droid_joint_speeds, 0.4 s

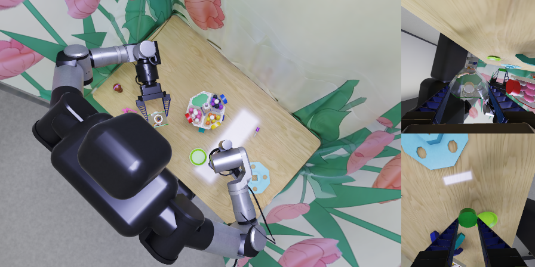R joints -25 -53 38 -127 -51 92 65, 242 -187 70, 0 2 -100, -99 10 0, 44. L joints -33 53 -46 -75 126 92 13, 187 130 130, -56 -73 -40, 83 -50 -24, 82. Camera 157 -153 1235, 9 8 -99, 68 -73 0

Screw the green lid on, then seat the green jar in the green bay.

[-0.31, 0.10, 0.21, -0.11, -0.15, 0.08, 0.09, 1.00, -0.04, 0.02, -0.09, 0.01, 0.06, -0.03, 0.04, 0.60]
